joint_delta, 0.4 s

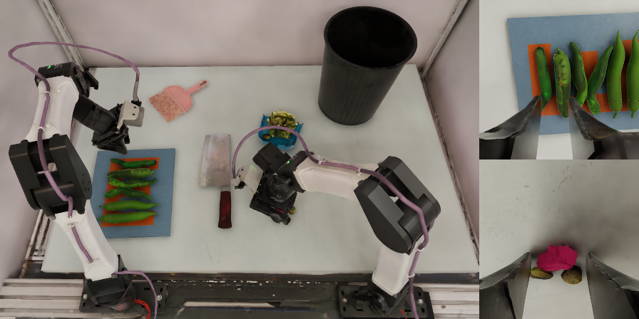R joints 44 104 61 -33 -7 -26, 234 -74 16, 8 24 -97, 94 -33 0, 54. L joints 13 114 102 -89 33 106, 352 323 149, -1 -57 -82, -100 0 1, 26. Camera -174 6 968, 51 3 -86, 2 -100 -2

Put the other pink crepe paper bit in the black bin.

R501501502494503501476 L500500500500500500501
